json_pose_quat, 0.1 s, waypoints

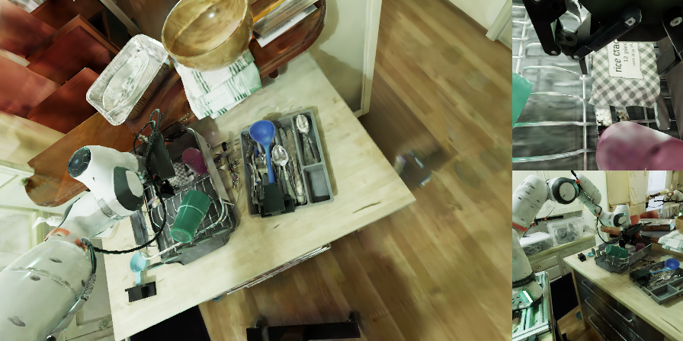R 742 141 84, 18 3 -98, 96 22 18, 85. Camera 432 -375 766, 34 29 -89, -12 -93 -34
{"arm": {"position": [0.742, 0.141, 0.084], "rotation": [0.061, 0.620, 0.779, 0.067], "gripper": 0.085}}

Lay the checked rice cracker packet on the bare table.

{"arm": {"position": [0.740, 0.142, 0.084], "rotation": [0.052, 0.614, 0.785, 0.067]}}
